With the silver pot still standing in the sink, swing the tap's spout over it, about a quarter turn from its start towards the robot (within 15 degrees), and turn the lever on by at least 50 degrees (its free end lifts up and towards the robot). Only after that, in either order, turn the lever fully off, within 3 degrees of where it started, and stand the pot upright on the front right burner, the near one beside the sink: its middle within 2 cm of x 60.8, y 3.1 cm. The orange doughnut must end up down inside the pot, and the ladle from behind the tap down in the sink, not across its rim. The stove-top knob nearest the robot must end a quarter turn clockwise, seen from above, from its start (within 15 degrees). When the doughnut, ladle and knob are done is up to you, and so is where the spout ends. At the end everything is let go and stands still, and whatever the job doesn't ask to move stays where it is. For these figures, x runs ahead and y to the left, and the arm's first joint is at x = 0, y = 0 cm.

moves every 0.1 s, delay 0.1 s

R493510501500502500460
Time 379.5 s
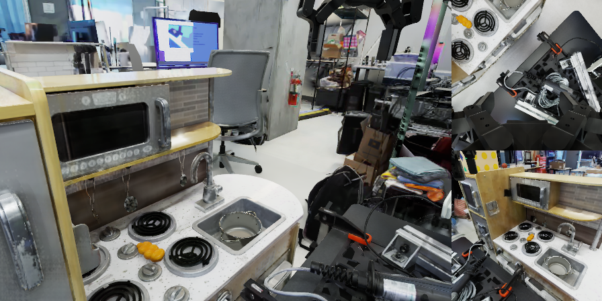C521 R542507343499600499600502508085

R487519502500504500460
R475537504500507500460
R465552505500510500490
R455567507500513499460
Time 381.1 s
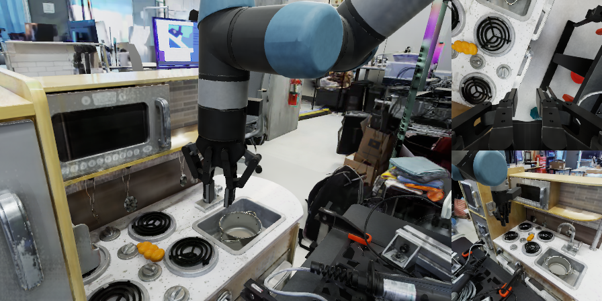C521 R499569352499600500594501465026

R450594505500510499500
R456589504500506499500
R461584503500504500500
R470569502
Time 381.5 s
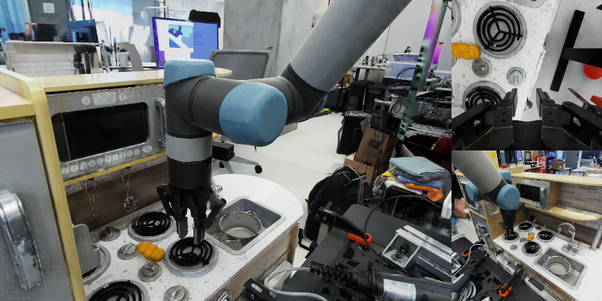C521 R488587354499600500590501457026

R478556501
R486538500
R492524499
R496514499
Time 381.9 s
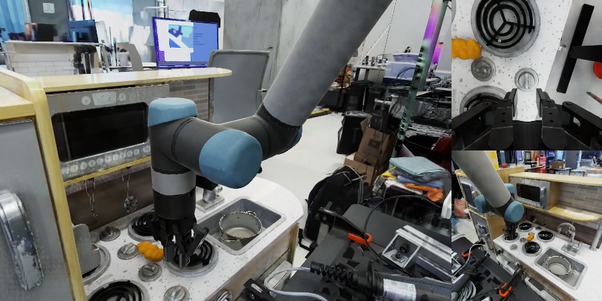C521 R481604356499600500589501455026

R499507498
R500504498
R500503498
R500501498
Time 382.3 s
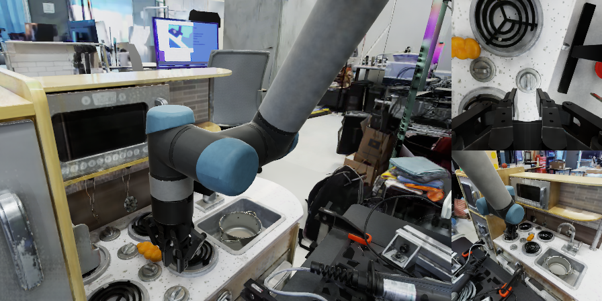C521 R480606355499600500589501455026

R500500499
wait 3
R501510500500498499500
R501521500500497499500
R501533500500495499500
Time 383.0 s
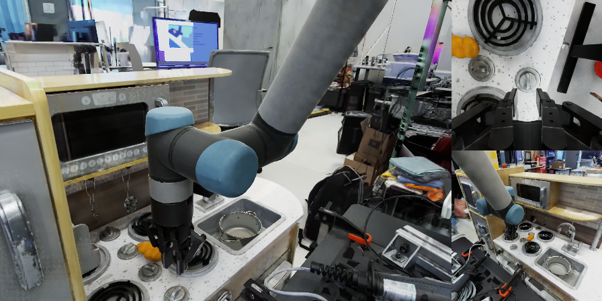C521 R480607355500600500589500455026

R501542500500494500500
R501539500500495500500
R501534500500496500500
R501526500
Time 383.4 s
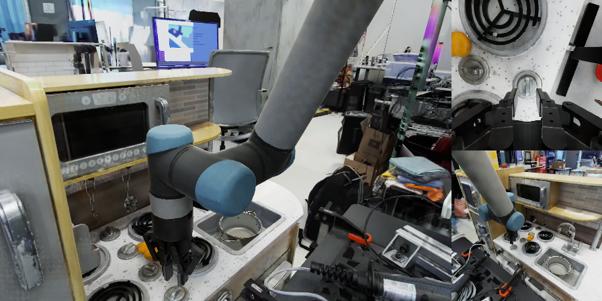C521 R480615355500600500591500459026

R501520501
R500513501
R500508501
R500505501
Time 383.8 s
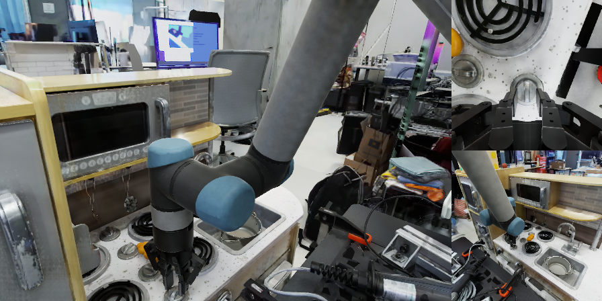C521 R480621355500600500592500460026

R500503501
hold
hold
hold
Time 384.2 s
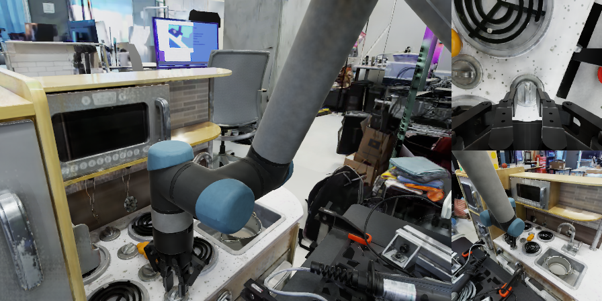C521 R480621355500600500592500460026

hold
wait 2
R501499500500500500487
R501499500500500500487
R501499500500500500487
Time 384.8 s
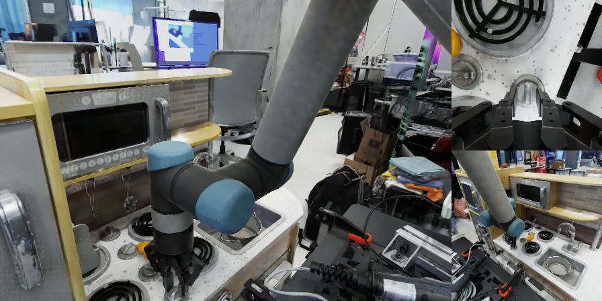C521 R480622355500600500592500460026

hold
R501499500500510500492
R500499500500520500500
R500499500500538500500
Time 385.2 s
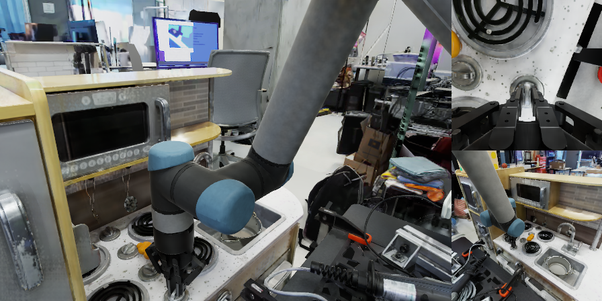C521 R481622355500600500591500458013

R500499500500553500500
R500499500500567500500
R500499500500577500500
R500499500500582500500
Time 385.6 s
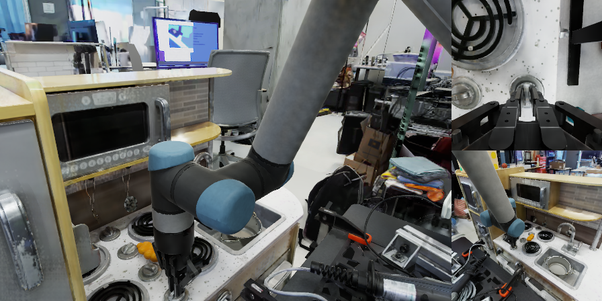C521 R480622355500600500568500427013

R500499500500586500500
R499498500500582500500
R499498500500577500500
R499498500500564500500
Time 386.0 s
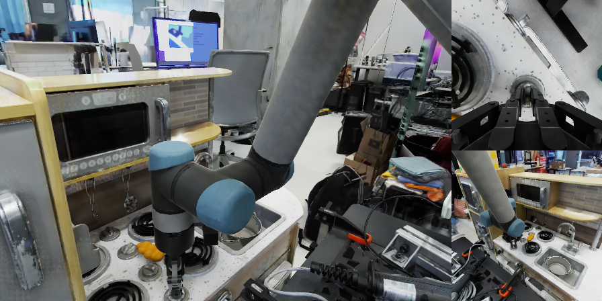C521 R480622355500600500515500401013

R499498500500551500500
R499498500500534501500
R499498500500521501500
R499498500500511501500
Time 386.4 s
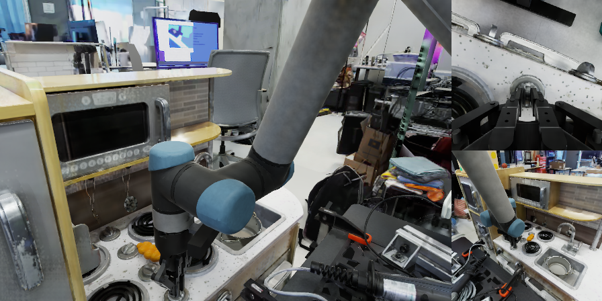C521 R481622355500600500464500407013

R499498500500505500500
R499498500
R499498500
R499498501
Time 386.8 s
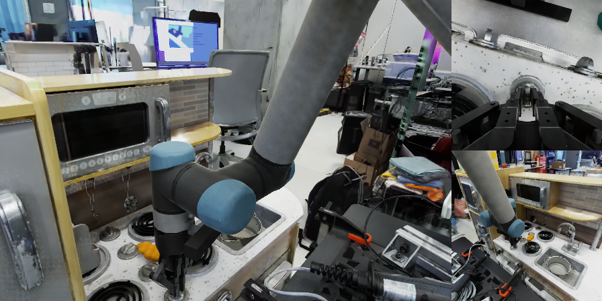C521 R481622355500600500456500410013

R499498501
R499499501
hold
hold
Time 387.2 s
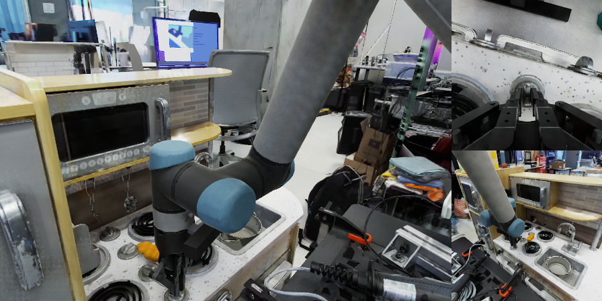C521 R481621355500600500456500410013

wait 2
R500500500501500500540
R500500500501500500540
R499488500500500500540
R499476500500500500540
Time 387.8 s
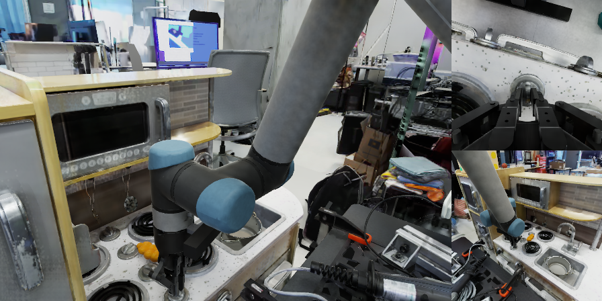C521 R480621355500600500456500410013

R493464510501501502538
R487457519502501504525
R474464538505502507511
R462474556508503510505
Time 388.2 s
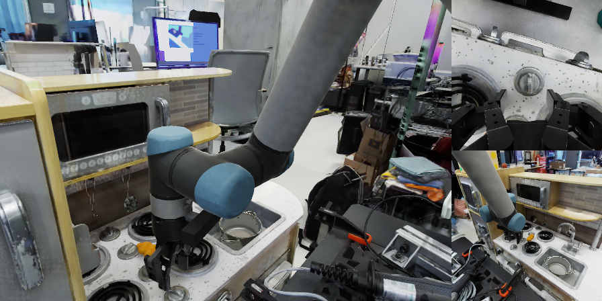C521 R479615357499600501456501410053

R455484565509504511500
R452491569510504512500
R459497559508504510500
R467500549506503509500
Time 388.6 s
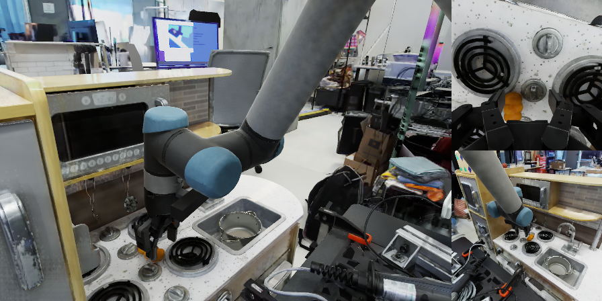C521 R469608372490599509453504412058

R479502532504502506500
R488504520502501504500
R494504510
R498505504
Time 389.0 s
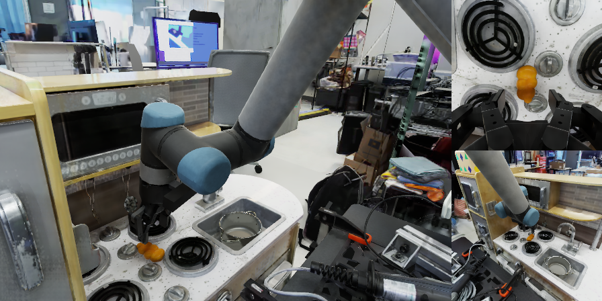C521 R462607382485598514451505413058

R500505501
R501505500
R501505500
R501504500
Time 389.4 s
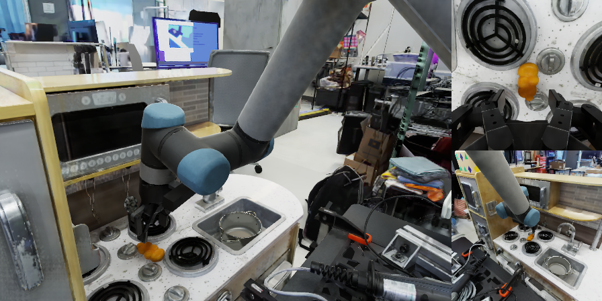C521 R462608383484598515451505413058

R501502500
hold
hold
hold
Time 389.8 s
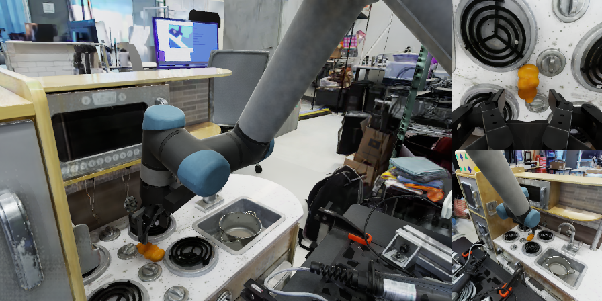C521 R462609383484598514451504413058

hold
R498509500500501499500
R496518501500502500500
R494529503500503500500
R492538504500504500500
R492537504500503500500
R492534503
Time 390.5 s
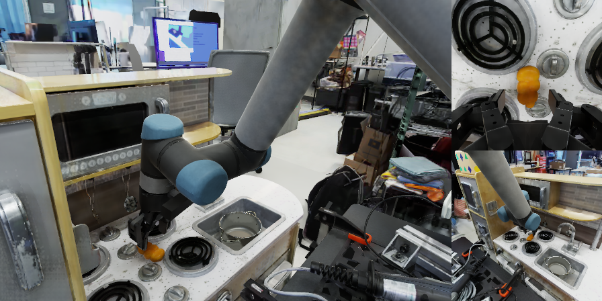C521 R461613383484598514450504414058

R494527502
R495522502
R496515501
R497509501
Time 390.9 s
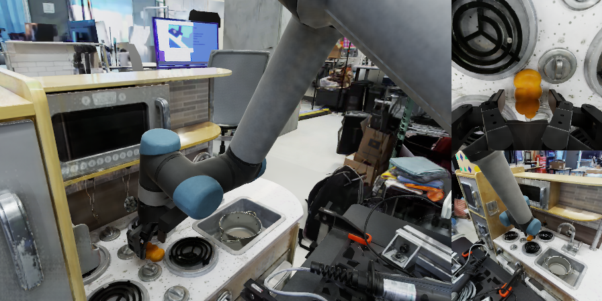C521 R460622384485598514448504415058

R498505500
R499502500
hold
hold
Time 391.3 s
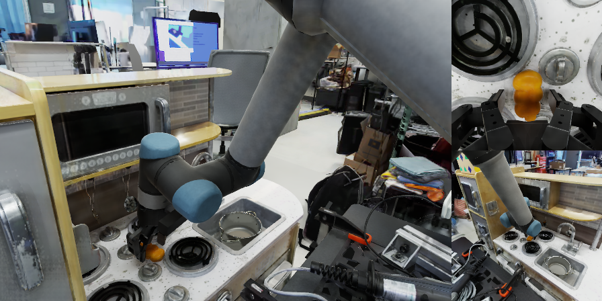C521 R460623385485598514448504415058

hold
R499500499500501500460
R499500499500501500460
R500500500500501500460
hold
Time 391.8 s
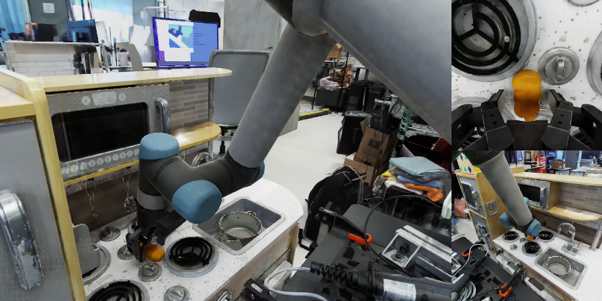C521 R459623384485598514448504415054

R500500500500500500460
R500500500500500500462
R501501500500500500464
R501501500499500500464
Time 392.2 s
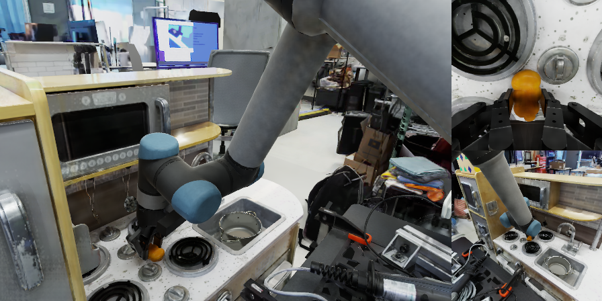C521 R459623384485598515447505415035

R501501500499500500465
R501501499
R501501499
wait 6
R503489498
R504478496
R511463498
R517449500
R532453513499501499490
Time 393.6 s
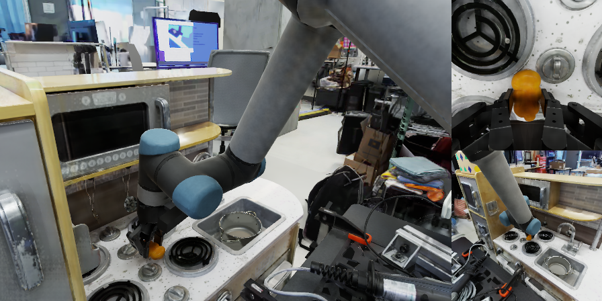C521 R460620384485598514447504415035

R545460525498502498490
R559474539497503497490
R569486550496504496490
R576494556496504496490
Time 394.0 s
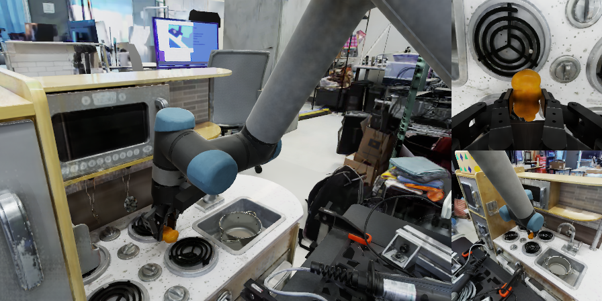C521 R468611387486598513447504416035

R579499560496504496490
R581501562495504496490
R582502563495504496490
R581503562495504496490
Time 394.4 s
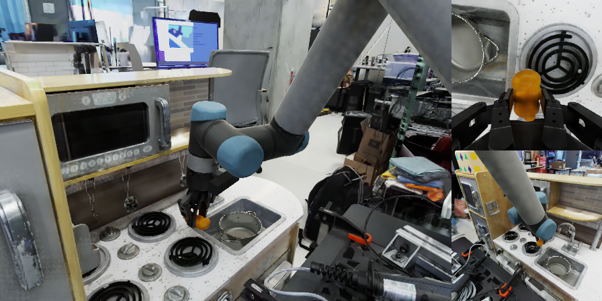C521 R488611402491599509443502418035

R581504562495505495490
R570512554496504496490
R560521547497503497490
R543526533498502498490
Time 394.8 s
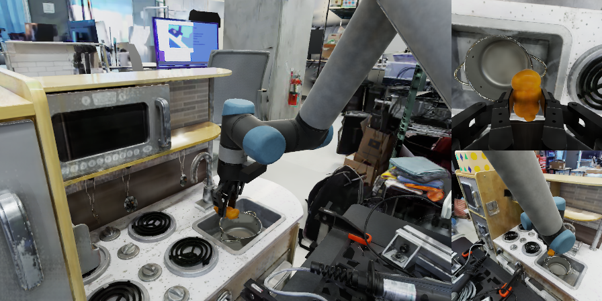C521 R507613416495600505440501420035

R528529522
R516522513
R509515507
R505508504
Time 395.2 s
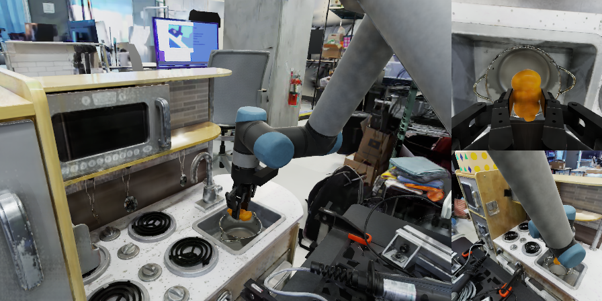C521 R515619422496600504439500420035

R503504502
R502502502
R501500502
hold
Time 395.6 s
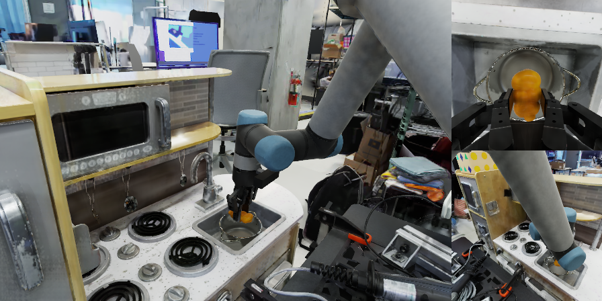C521 R516621422496600504439500420035

hold
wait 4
R500512499
R500524499
R500537498
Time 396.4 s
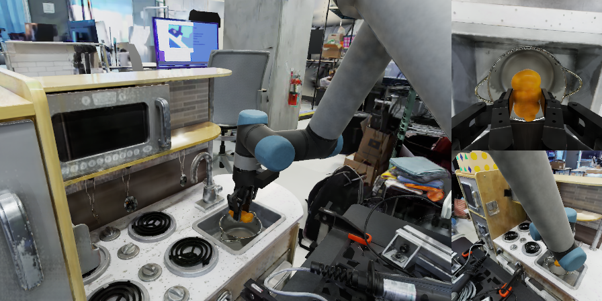C521 R516621423496600504439501420035

R500547498
R499544498
R499539499
R499528499
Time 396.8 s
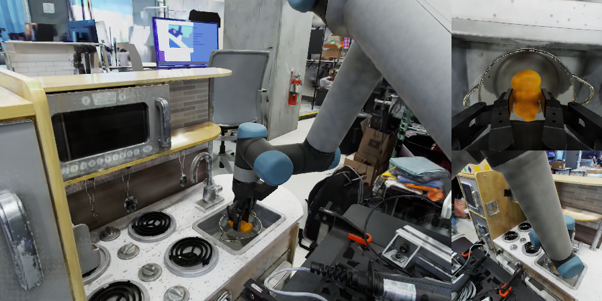C521 R517630422496600504439501420035

R499518499
R499510499
R499505499
R499503499
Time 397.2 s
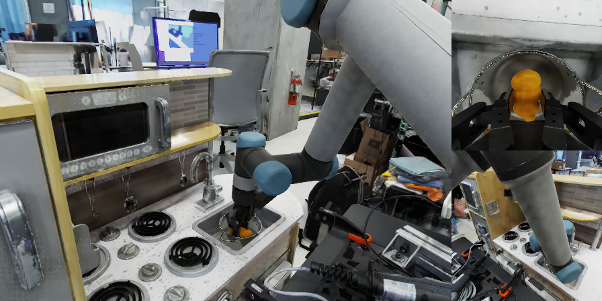C521 R517636422496600504439501420035

hold
hold
hold
hold
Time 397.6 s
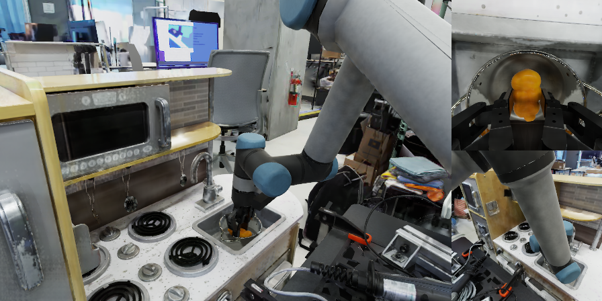C521 R516637422496600504439501420035

hold
R500499500500500500514
R500499500500500500511
R501488500500500500511
R501476499500500500511
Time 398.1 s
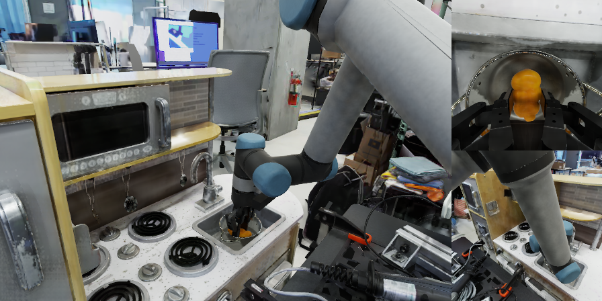C521 R516637422496600504439501420035

R501456499500500500511
R501439498
R493435497505506503500
R485436496510511506500
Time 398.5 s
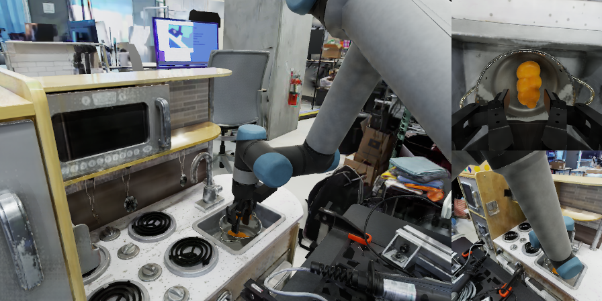C521 R516629422496600504439501421046

R471444495518521511500
R460450495525528515500
R450455494531534519500
R445458493534538521500
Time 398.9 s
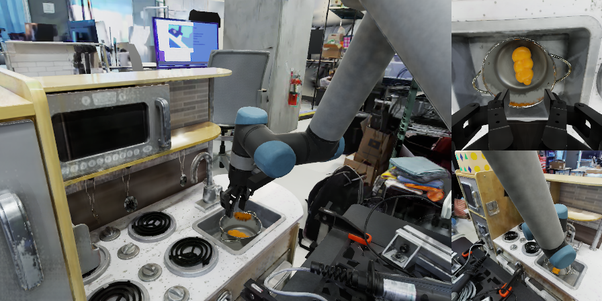C521 R511616421491598517428506431046

R442459492536540523500
R441460491536540523500
R445465494535539523500
R449469498533537522500
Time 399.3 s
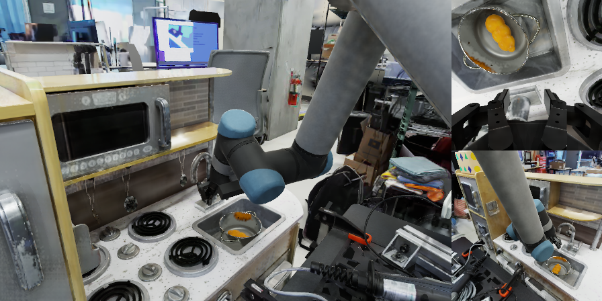C521 R497606421487586549409509460046

R455474509532532518500
R460478519531527514500
R469484526526520509500
R477488529522515506500
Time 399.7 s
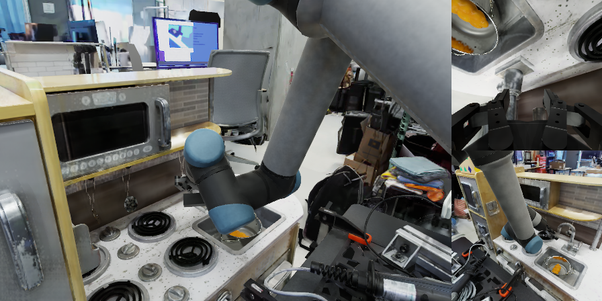C521 R486599423493567574401502488046

R485493528515510503500
R491496526509506502500
R495499519505503501500
R498500513
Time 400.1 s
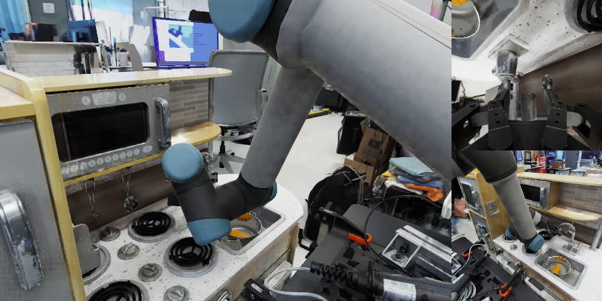C521 R481597429498556583400500498046

R499500507
R501501504
R501501502
R501501502
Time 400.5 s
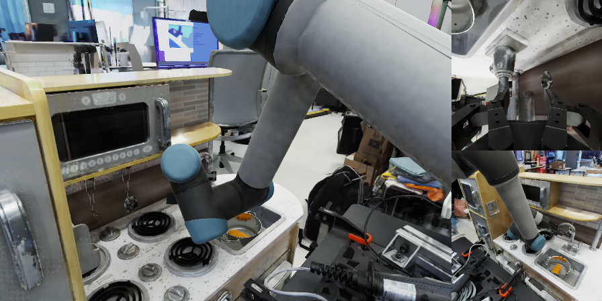C521 R481596432499554584400500499046

hold
hold
hold
hold
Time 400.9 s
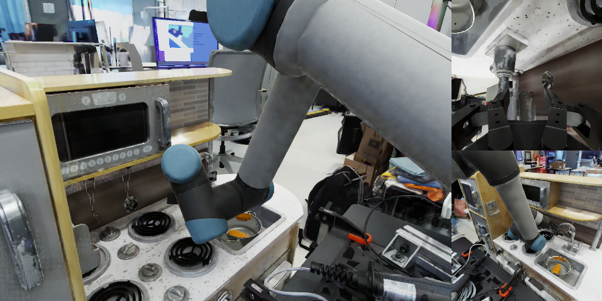C521 R481597432499554584400500499046

hold
R503500497496496499482
R506500495492491499482
R513500492486482498482
R518499490481475497490
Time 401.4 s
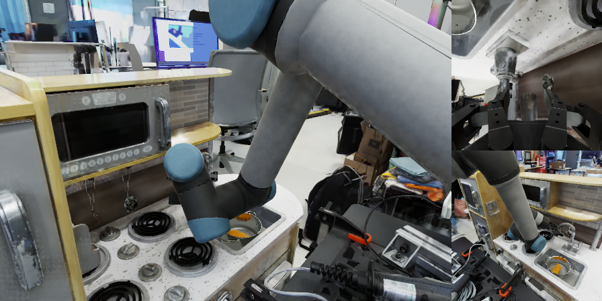C521 R482598432497557582400500496043

R525498490479467495488
R530497490479461494500
R535496493481456493500
R537495496484454493500
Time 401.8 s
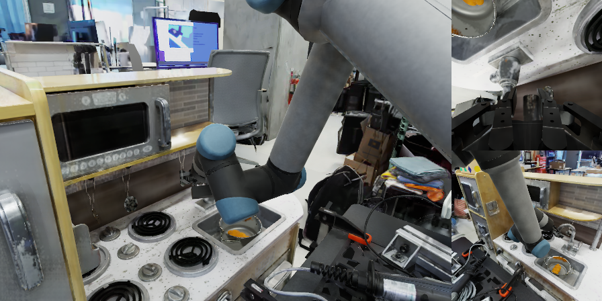C521 R487599430481570569404502471028

R538494501487452494500
R537493505490452494500
R536493511493452495500
R534493516495452495500
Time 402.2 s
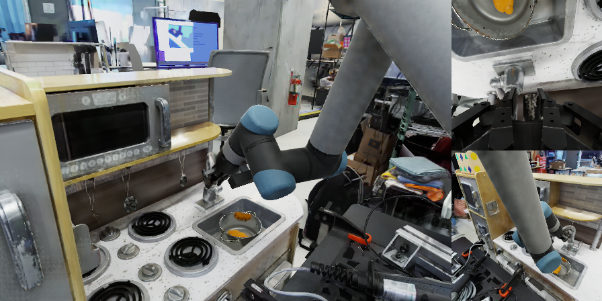C521 R495599429464579550420501441028

R530493520496453496500
R527493524497454497500
R521493523499461498500
R516493521499468499500
